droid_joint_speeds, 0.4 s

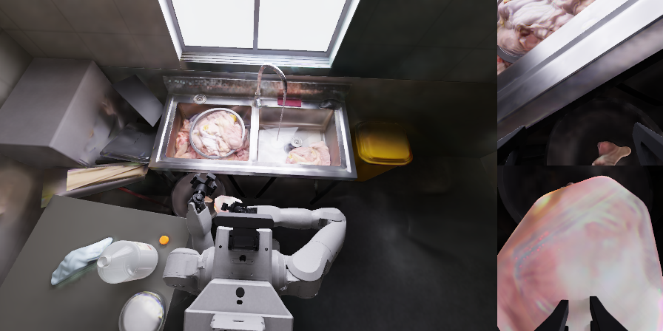R joints -44 -38 92 126 -50 -49 -23, 317 105 -159, 31 56 -77, 95 -27 18, 15. L joints -14 -5 7 -142 -69 45 69, 446 242 -5, 80 -2 -60, -35 -83 -44, 89. Camera 44 -16 1124, 40 2 -91, 5 -100 0

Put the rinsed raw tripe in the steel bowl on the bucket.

[0.12, 0.29, 0.00, -0.24, -0.08, 0.07, -0.30, 1.00, 0.00, 0.00, 0.00, 0.00, 0.00, 0.00, 0.00, 0.01]
